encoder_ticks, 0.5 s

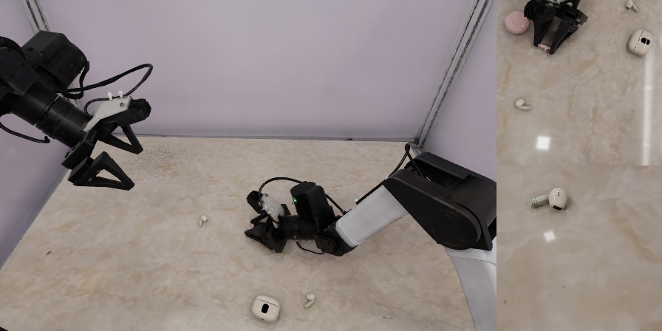R joints 41 128 60 37 -23 -13, 352 -4 15, 33 81 -48, 92 -38 -1, 31. L joints -19 86 98 -81 35 56, 257 207 304, 8 -64 -77, -99 -14 2, 89. Camera -146 -6 657, 75 2 -66, 3 -100 0
2518,3499,2727,2467,1788,1901,31,1830,3030,3169,1123,2451,2681,89

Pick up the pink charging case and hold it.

2503,3410,2883,2066,1789,2033,27,1830,3030,3169,1123,2451,2681,89
